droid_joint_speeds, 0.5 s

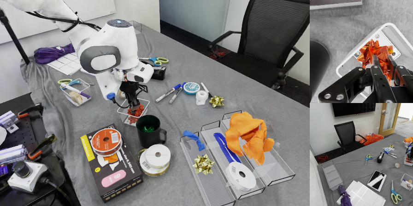R joints -44 27 21 -128 -17 152 1, 502 -190 64, -1 3 -100, 21 98 3, 18. Camera 269 -720 609, 40 62 -67, 81 -58 -5

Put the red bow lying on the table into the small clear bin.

[0.00, 0.02, 0.00, 0.00, 0.00, 0.01, -0.02, 0.93]
